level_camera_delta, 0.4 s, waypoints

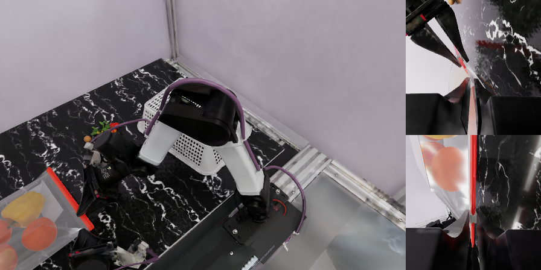R -317 649 284, -80 43 -41, 33 89 30, 8. L -293 652 222, -23 31 92, 7 95 -30, 6. Camera 698, 0 77 64, 100 0 0

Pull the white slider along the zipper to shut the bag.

R504499493499497500492 L497500499499499501494
